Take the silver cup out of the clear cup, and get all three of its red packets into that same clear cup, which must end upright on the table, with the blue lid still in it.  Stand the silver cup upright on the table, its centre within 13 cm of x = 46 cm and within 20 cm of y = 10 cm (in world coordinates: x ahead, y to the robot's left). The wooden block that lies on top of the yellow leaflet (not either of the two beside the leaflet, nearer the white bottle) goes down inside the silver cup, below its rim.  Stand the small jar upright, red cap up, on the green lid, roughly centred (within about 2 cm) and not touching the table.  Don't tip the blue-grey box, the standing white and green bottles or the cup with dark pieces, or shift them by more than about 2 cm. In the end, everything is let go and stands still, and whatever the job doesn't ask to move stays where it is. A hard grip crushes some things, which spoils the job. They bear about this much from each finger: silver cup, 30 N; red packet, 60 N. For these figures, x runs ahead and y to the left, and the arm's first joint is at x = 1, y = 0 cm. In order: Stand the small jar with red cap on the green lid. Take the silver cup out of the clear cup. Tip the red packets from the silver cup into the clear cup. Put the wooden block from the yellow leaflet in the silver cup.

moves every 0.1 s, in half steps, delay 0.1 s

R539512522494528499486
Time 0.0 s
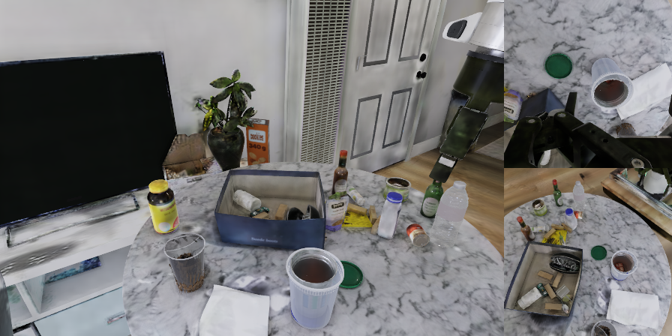C526 R570551348481598505439492421088e684461287

R577524542490556497486
R608534565485578496489
R625534577483588494500
R622534584485594494500
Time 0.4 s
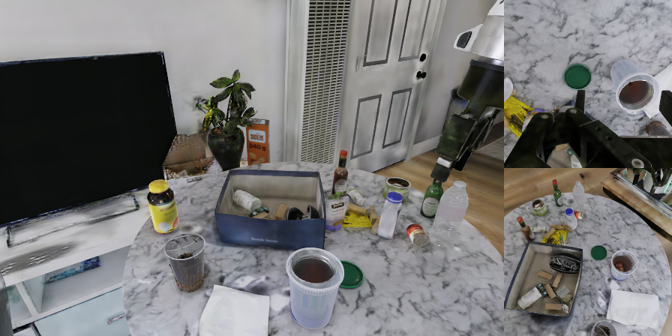C526 R581557357485599504417490445074e681461283

R614534588485596494500
R605538595487596493500
R597544602487596491500
R586554609487596491500
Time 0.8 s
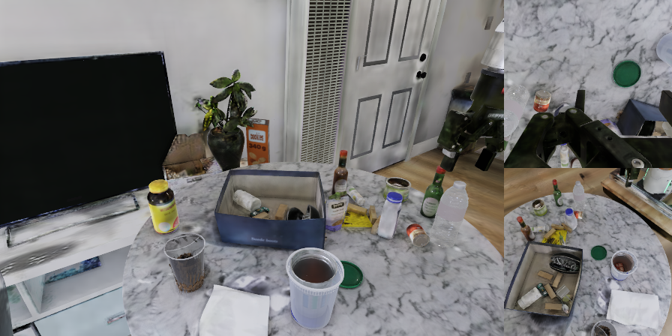C526 R596561369489599503402489485074e676461279

R575562619489596489500
R564570624491596489500
R556576627491596489500
R544586626491596489500
